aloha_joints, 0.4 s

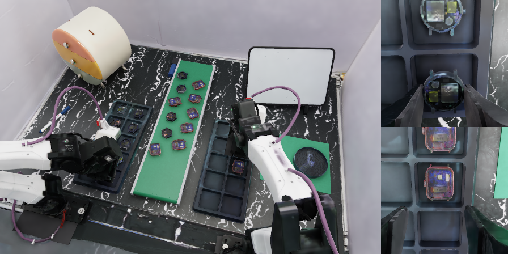R joints 23 74 51 -40 11 21, 264 -217 99, 49 -1 -87, 0 -100 1, 53. L joints -56 57 32 -48 -24 -51, 128 183 45, 49 -1 -87, -2 -100 0, 37. Camera -192 -159 888, 54 13 -83, 23 -97 0
[-0.983, 0.990, 0.550, -0.832, -0.410, -0.894, 0.41, 0.397, 1.293, 0.886, -0.707, 0.185, 0.361, 0.60]

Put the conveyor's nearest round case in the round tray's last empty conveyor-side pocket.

[-0.982, 1.020, 0.483, -0.742, -0.406, -0.895, 0.26, 0.397, 1.293, 0.886, -0.707, 0.185, 0.361, 0.60]
